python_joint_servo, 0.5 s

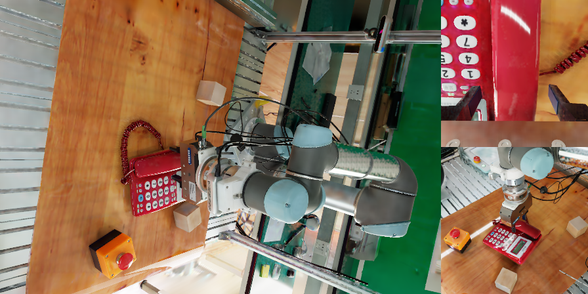R joints -3 -83 102 -100 -90 -18, 468 87 72, -16 1 -99, 25 -97 -5, 72. Camera 1078 -49 643, -81 9 -58, -58 -17 79
arm.servo_j([-0.060, -1.451, 1.775, -1.741, -1.575, -0.314])
arm.gripper.move(0.072)

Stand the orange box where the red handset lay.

arm.servo_j([-0.026, -1.457, 1.661, -1.629, -1.574, -0.280])
arm.gripper.move(0.106)
